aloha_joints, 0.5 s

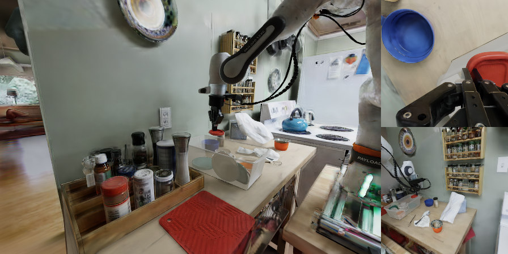R joints 17 9 2 -127 -5 139 -46, 536 173 158, 7 -1 -100, -91 40 -7, 6. Camera 32 756 326, 75 -63 -20, -64 -76 -1
[0.293, 0.153, 0.034, -2.213, -0.083, 2.431, -0.800, 0.07]

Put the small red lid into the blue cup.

[0.213, 0.267, 0.022, -2.066, -0.082, 2.440, -1.096, 0.00]
